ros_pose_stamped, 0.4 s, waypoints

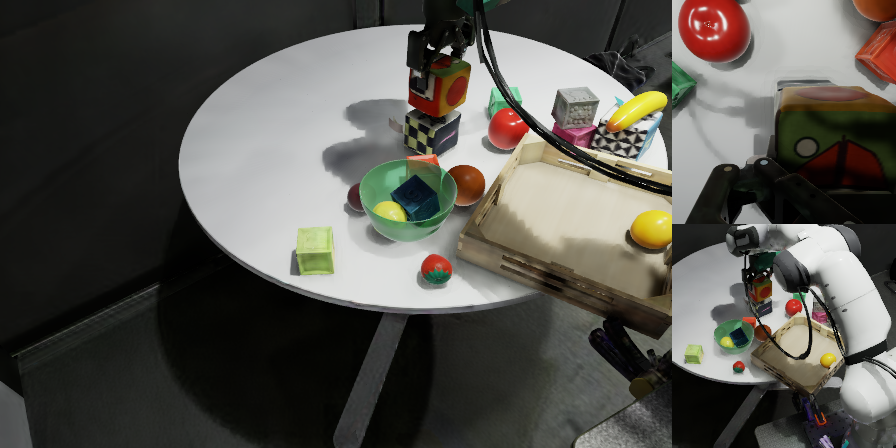R 744 67 153, -1 2 -100, -23 97 2, 80. Camera 137 531 561, 65 -26 -71, -44 -90 -8
pose: {position: {x: 0.7435, y: 0.0666, z: 0.1530}, orientation: {x: 0.115, y: -0.993, z: -0.008, w: 0.006}}
gripper: {position: 0.0802}

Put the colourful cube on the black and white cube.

pose: {position: {x: 0.7543, y: 0.0658, z: 0.1250}, orientation: {x: 0.116, y: -0.993, z: 0.000, w: 0.001}}
gripper: {position: 0.0397}
